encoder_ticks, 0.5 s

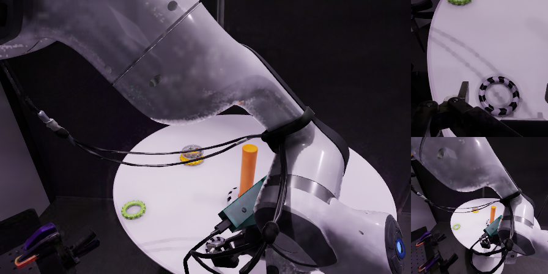R joints -38 44 -4 -97 39 99 27, 479 -230 56, 0 77 -64, 100 0 1, 84. Camera 186 -479 525, 61 63 -48, 72 -70 0
1613,2550,2003,945,2489,3171,2358,84

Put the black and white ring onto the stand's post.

1628,2586,2012,928,2506,3229,2344,84
